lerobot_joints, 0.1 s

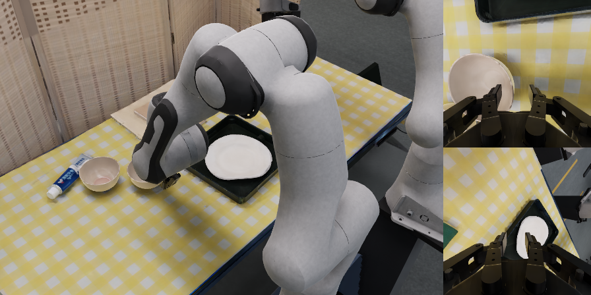R joints -7 30 -5 -89 20 87 69, 562 -278 208, -43 40 -81, -61 53 58, 30. L joints -1 19 -1 -140 5 172 37, 536 227 57, 22 0 -98, -98 -2 -22, 43. Camera -222 719 1008, 52 -51 -68, -70 -72 0
{"right_j1.pos": -6.9, "right_j2.pos": 30.4, "right_j3.pos": -5.1, "right_j4.pos": -88.5, "right_j5.pos": 20.1, "right_j6.pos": 87.2, "right_j7.pos": 69.5, "right_grip.pos": 36, "left_j1.pos": -1.1, "left_j2.pos": 19.2, "left_j3.pos": -0.8, "left_j4.pos": -140.0, "left_j5.pos": 5.3, "left_j6.pos": 171.9, "left_j7.pos": 37.1, "left_grip.pos": 50}

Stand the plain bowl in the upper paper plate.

{"right_j1.pos": -9.3, "right_j2.pos": 32.2, "right_j3.pos": -6.4, "right_j4.pos": -84.1, "right_j5.pos": 17.6, "right_j6.pos": 83.8, "right_j7.pos": 66.8, "right_grip.pos": 36, "left_j1.pos": -2.7, "left_j2.pos": 20.0, "left_j3.pos": 0.7, "left_j4.pos": -139.7, "left_j5.pos": 6.4, "left_j6.pos": 172.5, "left_j7.pos": 35.2, "left_grip.pos": 3}
